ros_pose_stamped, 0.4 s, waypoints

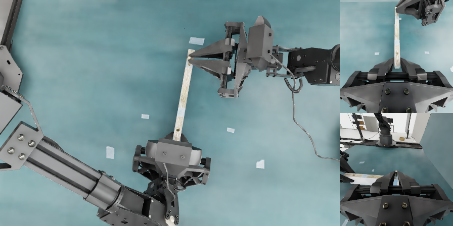R 122 -12 87, -3 98 -20, 100 5 6, 6. L -44 -3 36, 79 0 -61, -1 -100 -1, 15. Camera -120 -5 703, 19 4 -98, 17 -99 -1
right_pose: {position: {x: 0.1216, y: -0.0116, z: 0.0868}, orientation: {x: -0.522, y: -0.571, z: -0.453, w: 0.443}}
right_gripper: {position: 0.0060}
left_pose: {position: {x: -0.0443, y: -0.0028, z: 0.0358}, orientation: {x: -0.898, y: 0.006, z: -0.440, w: 0.001}}
left_gripper: {position: 0.0151}

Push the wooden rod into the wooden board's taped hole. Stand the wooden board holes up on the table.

right_pose: {position: {x: 0.1197, y: -0.0144, z: 0.0788}, orientation: {x: -0.525, y: -0.575, z: -0.447, w: 0.440}}
right_gripper: {position: 0.0000}
left_pose: {position: {x: -0.0440, y: -0.0014, z: 0.0299}, orientation: {x: -0.902, y: 0.007, z: -0.432, w: 0.008}}
left_gripper: {position: 0.0000}
